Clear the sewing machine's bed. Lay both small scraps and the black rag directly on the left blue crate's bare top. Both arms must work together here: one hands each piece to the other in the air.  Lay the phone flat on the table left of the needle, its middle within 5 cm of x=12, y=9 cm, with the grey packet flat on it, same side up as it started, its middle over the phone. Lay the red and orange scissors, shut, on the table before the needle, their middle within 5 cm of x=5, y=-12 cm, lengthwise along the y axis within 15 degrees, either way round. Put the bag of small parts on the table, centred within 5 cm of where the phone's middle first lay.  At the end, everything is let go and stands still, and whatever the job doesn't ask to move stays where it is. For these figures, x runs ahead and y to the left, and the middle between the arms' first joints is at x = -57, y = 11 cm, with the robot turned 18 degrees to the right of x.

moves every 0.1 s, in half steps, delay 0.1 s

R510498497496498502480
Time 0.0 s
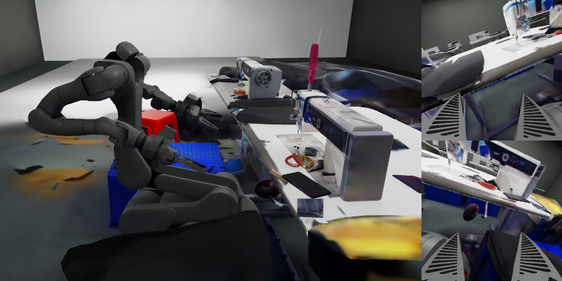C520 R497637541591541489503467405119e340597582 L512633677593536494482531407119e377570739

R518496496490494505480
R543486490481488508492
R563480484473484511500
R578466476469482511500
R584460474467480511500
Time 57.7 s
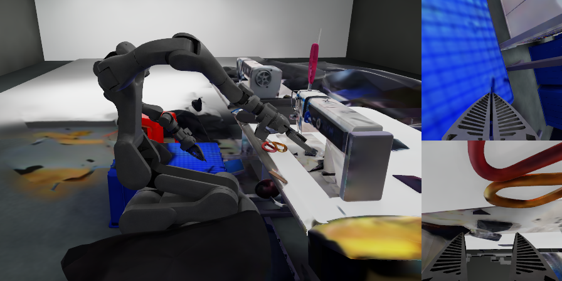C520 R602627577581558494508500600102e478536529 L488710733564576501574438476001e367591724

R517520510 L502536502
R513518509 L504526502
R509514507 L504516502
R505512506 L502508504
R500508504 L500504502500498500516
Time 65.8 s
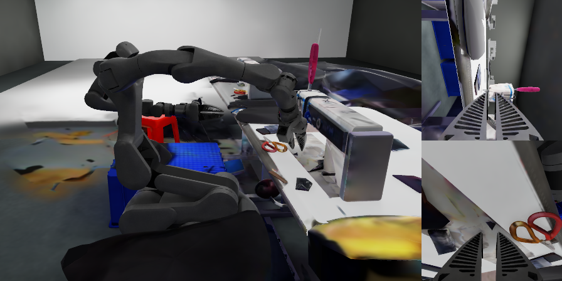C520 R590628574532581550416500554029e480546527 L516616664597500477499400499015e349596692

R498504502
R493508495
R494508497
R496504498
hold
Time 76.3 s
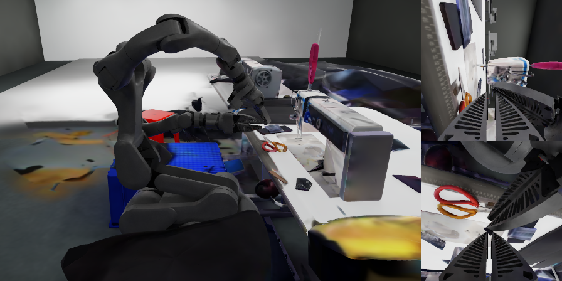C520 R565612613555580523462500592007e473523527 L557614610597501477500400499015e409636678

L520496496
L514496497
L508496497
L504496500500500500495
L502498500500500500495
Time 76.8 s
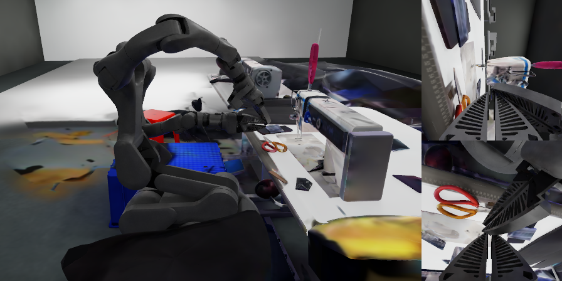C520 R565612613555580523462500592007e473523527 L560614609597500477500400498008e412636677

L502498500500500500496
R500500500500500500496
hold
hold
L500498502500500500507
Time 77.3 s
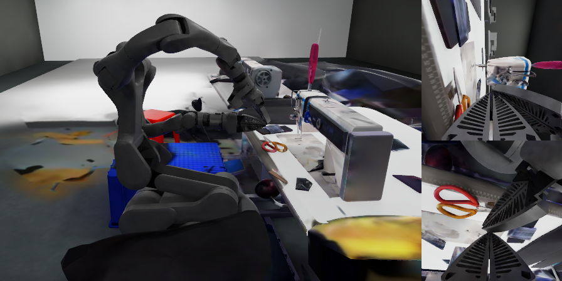C520 R565612613555580523462500592000e473523527 L561614609597501477500400499001e413636677

hold
R500500500500500500507
hold
hold
hold
R500502500500500500527 L500500500500500500490
R500502500500500500527
R498502500500500502517
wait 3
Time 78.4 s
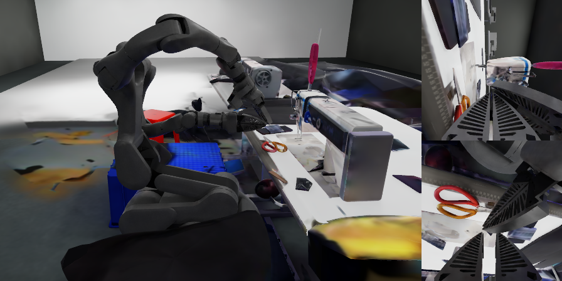C520 R565612613555580523462499593025e473523527 L561613609597501477500400498001e412636677

hold
R500496500 L494502501
R500490500 L488506501
R500478500 L475512509
R502468500 L466516518
R509480489502502496540 L446520546503498506500
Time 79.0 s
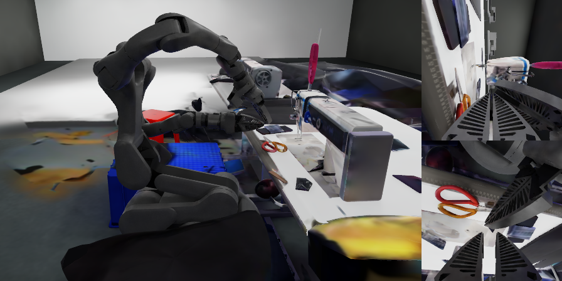C520 R564610613554581523462499593026e472522527 L558614610597500476499400499001e409636679

R516494480502504496540 L431522571503498510500
R535508450501512492535 L417522597503498512500
R551516427501516488517 L410520606505498514500
R557524408503520486509 L401522614508500515500
R562526399503522486500e489556449 L397522619506500518500
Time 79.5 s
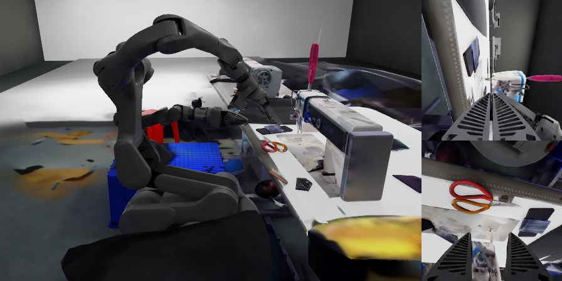C520 R572610603561576519469500595077e470525522 L540616633598507479507400497001e389626696

R567530391502524484500e489566451 L397530617508500519500e375368595
R569536385504526483500 L401542618508500521500e382340584
R565536387505526485500 L409558614509500525500
R563530391505524485500 L414566609509500525500
R562532395503522486500 L417572613509498527500
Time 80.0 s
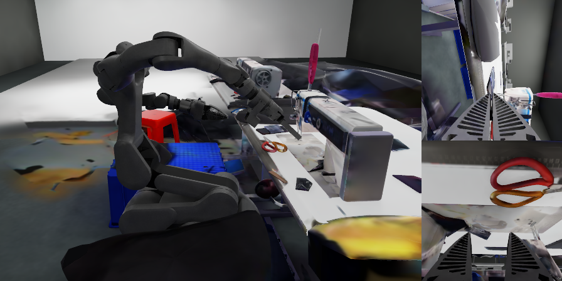C520 R589616576575566507489501599078e468537513 L519622666596523483521403491001e362593717

R557534404503522488500e496560482 L416580621509498529500
R545536425503518490500e499558488 L416580627509498529500e442380468
R532544435501514494500 L415584631509496529500e449414455
R516534462500508496500 L422586620509494525500
R506522483 L428588606508496523500
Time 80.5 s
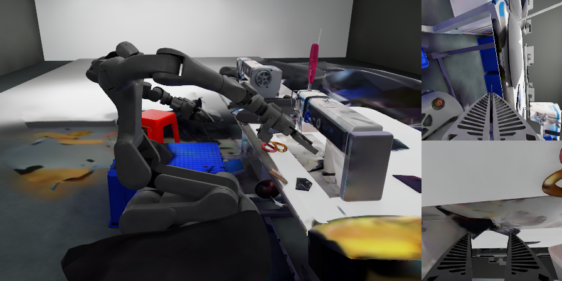C520 R601623558581559497504499600078e467548510 L501639698589544487542411484001e349563716

R501512494 L431606591509496525500e490508483
R501506494 L432624583509496525500e492536485
R502504496 L437632575508496523500
R500504498 L439640568508496523500
R500504498 L442636564510496523500e507566493
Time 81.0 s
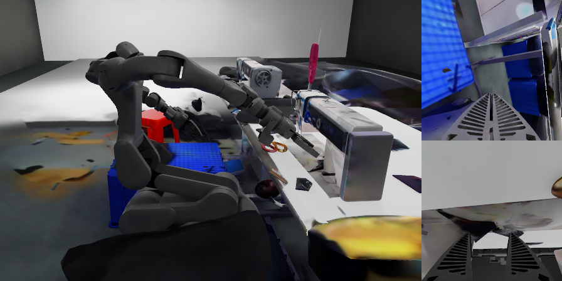C520 R602624556581558496505499600078e467549510 L483668720578563494560423480001e348565714

R500504498 L446628562510498523500e507574485
L455622553506496518500
L461620548506496516500
L475594533505498512500
L490570521503500506500e518550496
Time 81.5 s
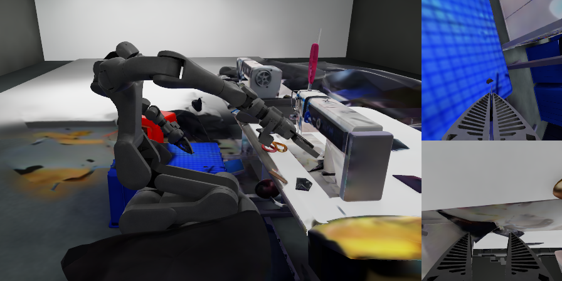C520 R602625556581558496505499600078e467549510 L470700733566575501574436477001e352579715

L499546510e511540491
L502530502
L500514500
L498506500
L498502500
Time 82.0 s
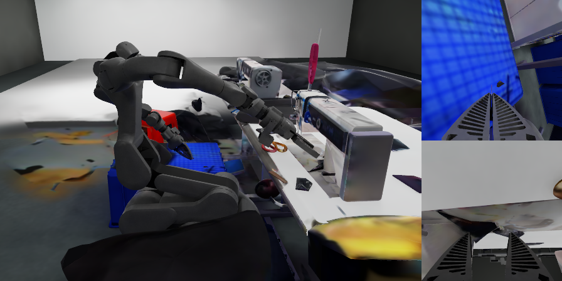C520 R602625556581558496505500600078e468550510 L470709735565576501574437476001e355586714

hold
R512510499 L498510500500500502505
R524520498 L498518500
R530522497502498500500 L500532500
R528522499 L502542502
R522516500 L502538504
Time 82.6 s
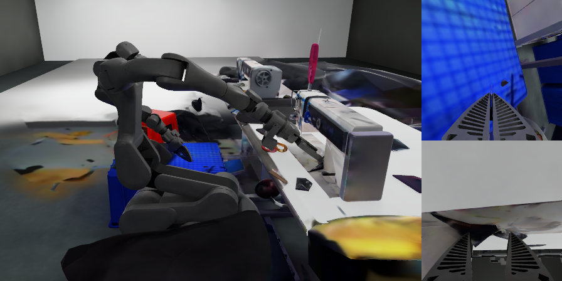C520 R606629555581558497505499600078e469552512 L469714734564577501575438476001e356588714

R517514504 L503530506
R510510503 L503518506
R506508503 L502508504
R502504504 L502502504502500500516
R502502504 L502502504502500500516
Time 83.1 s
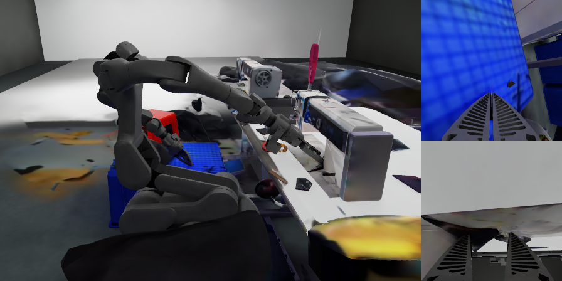C520 R609632555581558497505499600078e471554514 L469719735564577501575438476003e358592715

R502500504500498500495 L496496502502500500511
R502498504500498500495 L488492501
R500500502500498500490 L476478500
R500500502500498500490 L466468501
R500500502500500500490 L472448499
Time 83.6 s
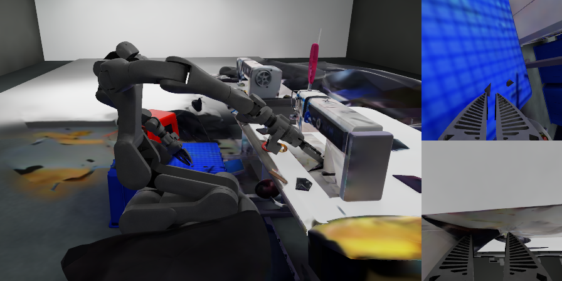C520 R610632555581558497504499600067e472554514 L467716734564577502575438475015e356589714

R500500500500500500490 L481430496
R500500498500500500490 L489438495
R500500500500500500490 L491450495e476478476
R500500500500500500490 L494474499e484494480
R500500500500500500495 L495494494
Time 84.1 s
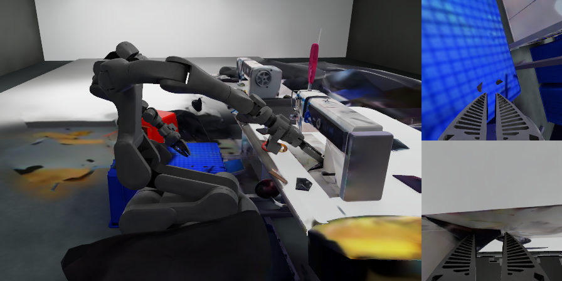C520 R609632555581558498503499600058e472554514 L465702734564577502575438475015e350580711

R500500500500500500495 L500498498
R500500500500500500495
R500500500500500500505
hold
R500496500 L504490498504504496540
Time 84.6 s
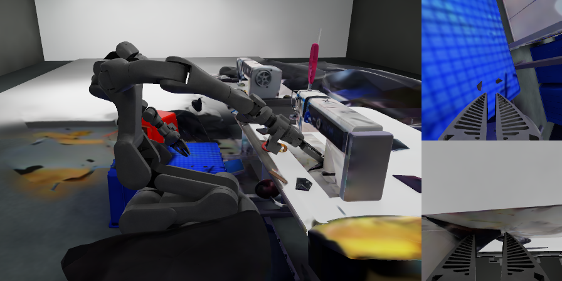C520 R609632555581558498503499600058e472554514 L465702734564577502575438475015e349580710

R500492500 L510480495509510491540
R500480500 L519460486522524484540
R500468500 L526442477532536477540e481490470
R489458515496492498500 L533426473537542468529e481492468
R479456528490484497500 L537418468539546466511
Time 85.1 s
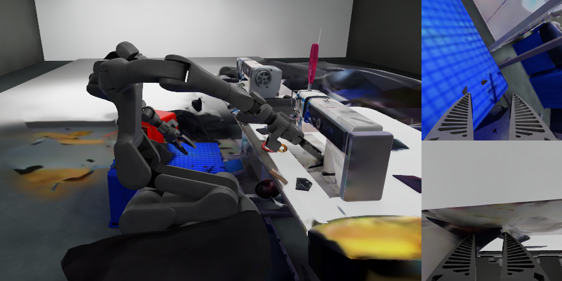C520 R609629556581558498502500600058e471552513 L470692730575566500557435449086e347578707

R461458552479468492500 L539414470541548464500
R447460572471456491500 L539414470543550464500e499508494
R434462587469450489500 L539416470545550463500e504518496
R431460593467448487500e472470477 L545412471542548462500
R427464596465446489500e474472482 L547412471544548461500
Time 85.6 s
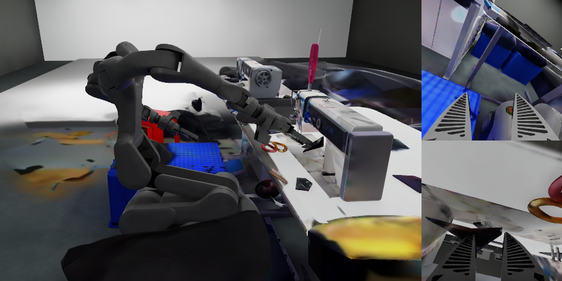C520 R596621572583554514469524592058e465543509 L480670722589542483505452412091e347579706

R425468592465446489500 L549412469545550463500
R427468590465448489500 L556408454545552463500
R427466592465446489500 L562408441544552461500e542536542
R427466596463446488500 L578400420544554459500e555540549
R427468594463446488500 L593392402546556457500
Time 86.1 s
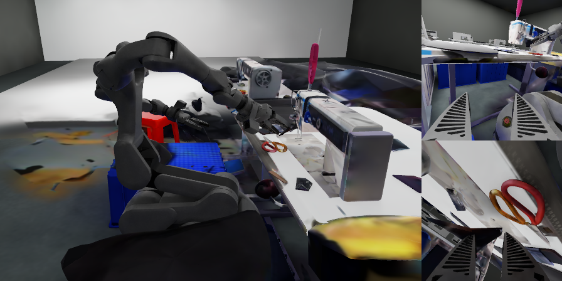C520 R577615596576555536436553555058e461534507 L493648710586525455454495411091e356585715

R427468596463444488500e500458516 L596392392546554459500
R427468592463446488500e502458520 L594394392546554459500
R432476583467452489500 L592394390546554459500
R439476576471456491500 L592394392544552459500
R457478557479468494500 L592400394543550464500e657472579
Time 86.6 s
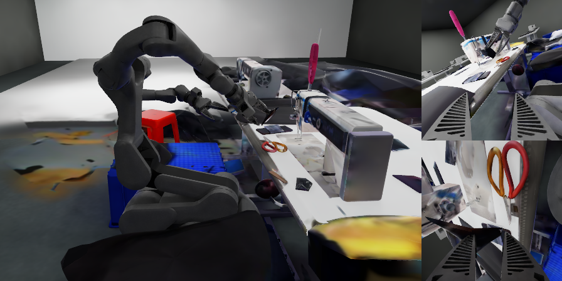C520 R559610618561562550427569503058e462524512 L516623685565522428427545448091e380591732

R472482539487478495500 L592408392541548466500e672448569
R488490521494490497500 L591428388531536473500
R497492510 L595440388524524478500
R500494502 L588464393515512486500
R502494500 L582478399507504493500
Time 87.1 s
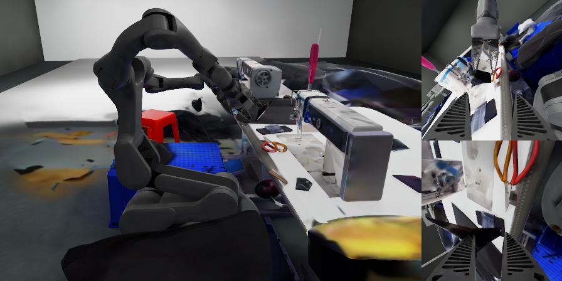C520 R554608625556565552430570487058e462519516 L539607656546530416430569486091e416582744

R500496500 L562490421
R500496500 L548488441504502496500
L530492461e537514490
L522486482e515536492
L511488489
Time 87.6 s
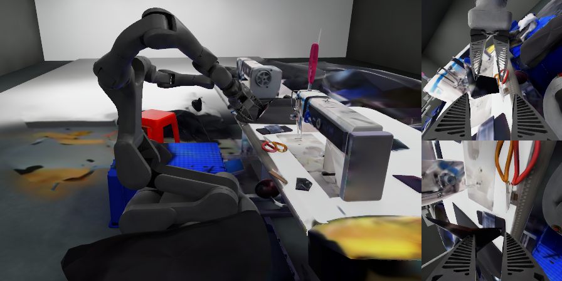C520 R554607624556565552430570488058e462518516 L551607640545532417430571489091e434575743

L504494496
hold
hold
hold
hold
hold
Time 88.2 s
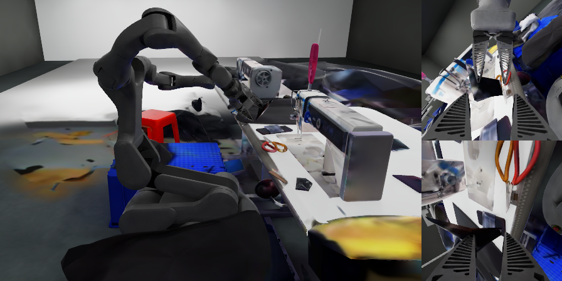C520 R554607625556565552430570488058e462518516 L551606639546531416431571488091e435578743

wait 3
L507504489500498498500
L512506477
L517502468
L521500468e525528487
L521496474e521530488
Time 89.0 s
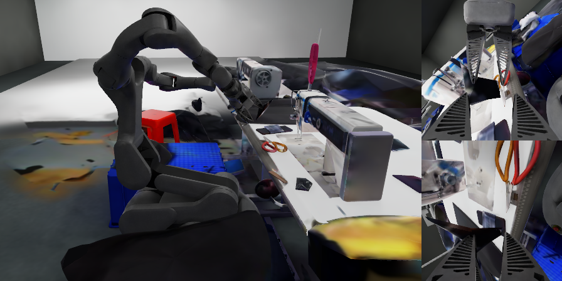C520 R554607625556565552430570488058e462518516 L553609634546531417431571489091e437580742

L516494476
L511494485
L509494491
L506496495498500498495
L504496500498500500495
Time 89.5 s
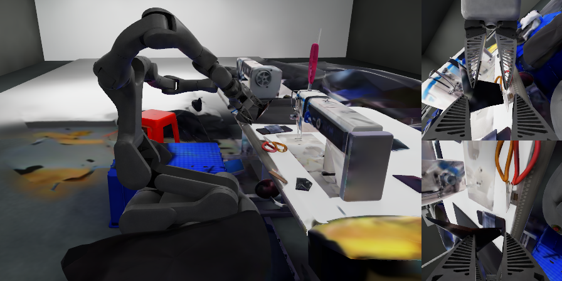C520 R554607625556565552430570488058e462518516 L556610629546531417431572488090e441584740

L502498502500500500490
L502498502500500500490
L500498502500500500490
L500498502500500500490
L500498500500500500490
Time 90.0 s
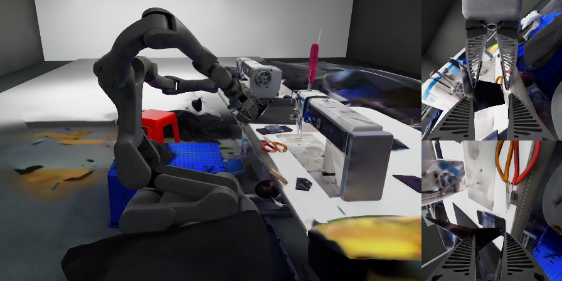C520 R554607625556565552430570488058e462518516 L556609629546531417431572488070e441584740

L500500500500500500490
L500500500500500500490
L500498500500500500490
L500500500500500500490
L500500500500500500490
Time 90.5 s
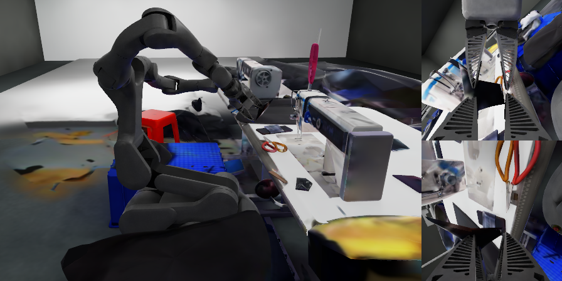C520 R554607625556565552430570488058e462518516 L556609629546531417431572488057e441584740

L500498500500500500495
L500498500500500500495
L500500500500500500495
L500500500500500500505
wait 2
R500500500500500500524
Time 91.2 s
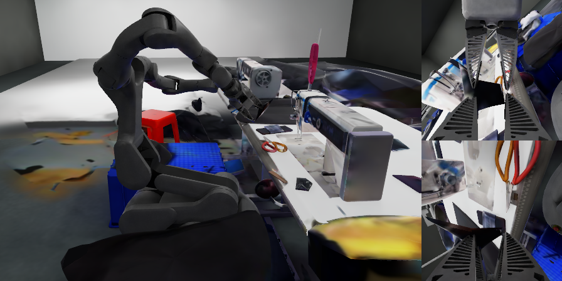C520 R554607625556565552430570488058e462518516 L556609629546531417431572489057e441584740

R500500500500500500524
R500500500500500500515
hold
hold
hold
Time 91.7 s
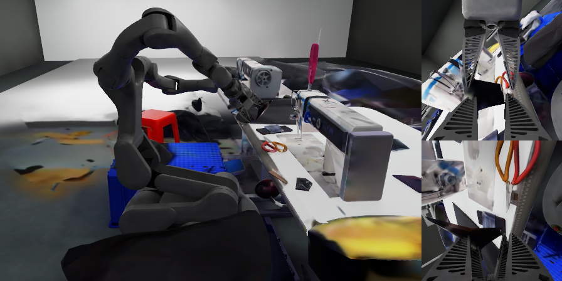C520 R554607625556565552430570488080e462518516 L556609629546531417431572489057e441584740

hold
R493494495 L499498506
R489486489 L495496511
R482476482 L486498521
R478470478 L479496530
R488478477504506502500 L464506546498496504500
R500490476509512505500 L452514559499494506500
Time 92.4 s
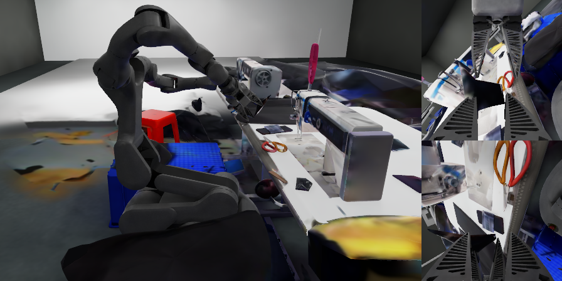C520 R550603621556565552429570488080e457517512 L554604636548529417433573487057e435582741

R504500457517524512500 L423542574497488514500
R506502441524536516500 L406556588496482519500e358534504
R509504427528546519500 L389580600492476525500
R508506419530550523500 L386578610492472525500
R508504415533550525500e463550455 L387576614490468525500
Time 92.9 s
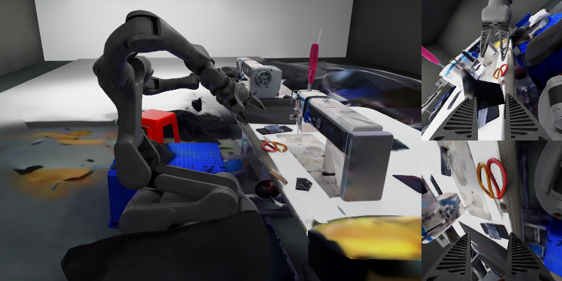C520 R551604608561564547422558523080e451522505 L536608658557531424430566474057e405585742

R510502415532552523500e464554457 L391574613490466525500
R508508417532550523500 L397580615489456529500
R504512421530546523500 L403586612485448534500
R510508417532550523500 L409592612484442538500e365438415
R511506412532552523500 L411594611484436540500e387436413
